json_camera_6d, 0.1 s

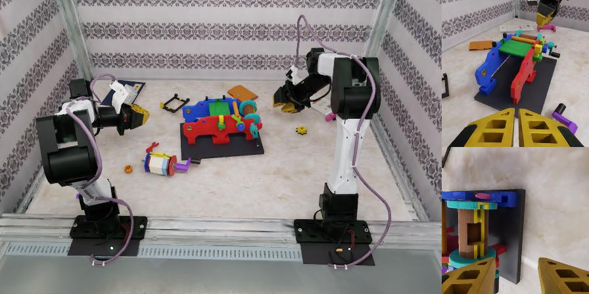R 198 -135 1166, -59 41 70, 81 32 50, 33. L -221 -94 1019, 83 -11 54, 49 60 -63, 0. Camera 820, 0 -73 -69
{"right": {"position": [0.198, -0.135, 1.166], "rotation": [0.024, -0.854, 0.519, 0.805, 0.324, 0.496], "gripper": 0.033}, "left": {"position": [-0.221, -0.094, 1.019], "rotation": [0.258, -0.793, -0.552, 0.490, 0.599, -0.633], "gripper": 0.000}}

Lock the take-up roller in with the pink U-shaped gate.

{"right": {"position": [0.238, -0.141, 1.157], "rotation": [-0.092, -0.898, 0.430, 0.863, 0.143, 0.484], "gripper": 0.032}, "left": {"position": [-0.221, -0.094, 1.019], "rotation": [0.258, -0.793, -0.552, 0.489, 0.600, -0.633], "gripper": 0.000}}
